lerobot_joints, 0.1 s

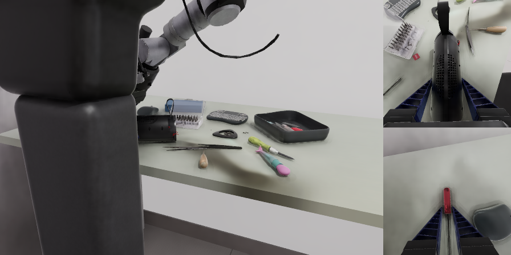R joints -81 -10 97 -65 -76 22 -87, 351 207 18, 13 64 -76, 98 -20 0, 26. L joints 14 27 -31 -132 25 65 117, 208 41 28, 30 -54 -79, -88 -48 -1, 73. Camera -441 -407 300, 87 38 -32, 40 -92 0
{"right_j1.pos": -80.8, "right_j2.pos": -10.2, "right_j3.pos": 97.0, "right_j4.pos": -65.2, "right_j5.pos": -75.6, "right_j6.pos": 22.3, "right_j7.pos": -86.9, "right_grip.pos": 25, "left_j1.pos": 13.5, "left_j2.pos": 27.2, "left_j3.pos": -31.1, "left_j4.pos": -132.2, "left_j5.pos": 24.7, "left_j6.pos": 64.6, "left_j7.pos": 116.6, "left_grip.pos": 71}

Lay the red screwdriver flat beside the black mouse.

{"right_j1.pos": -83.3, "right_j2.pos": -13.1, "right_j3.pos": 95.9, "right_j4.pos": -71.2, "right_j5.pos": -70.7, "right_j6.pos": 24.7, "right_j7.pos": -78.6, "right_grip.pos": 25, "left_j1.pos": 13.5, "left_j2.pos": 27.2, "left_j3.pos": -31.1, "left_j4.pos": -132.2, "left_j5.pos": 24.7, "left_j6.pos": 64.6, "left_j7.pos": 116.6, "left_grip.pos": 32}
